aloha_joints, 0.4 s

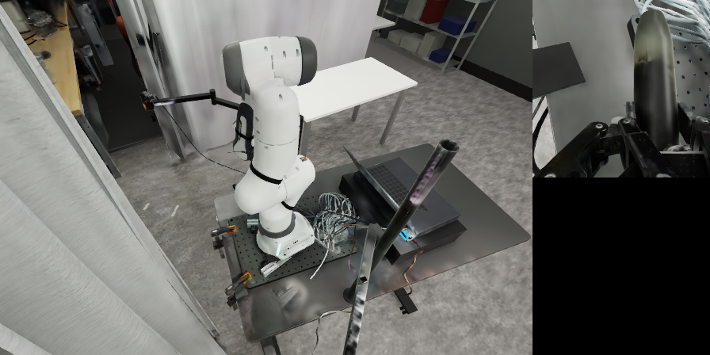R joints -75 1 -23 -162 -42 129 -53, -144 -225 88, -49 43 -76, 25 90 35, 41. Camera 184 469 957, -21 -64 -74, -95 31 0
[-1.313, 0.024, -0.406, -2.827, -0.740, 2.258, -0.933, 0.47]

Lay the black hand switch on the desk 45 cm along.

[-1.303, 0.018, -0.413, -2.843, -0.738, 2.272, -0.942, 0.00]
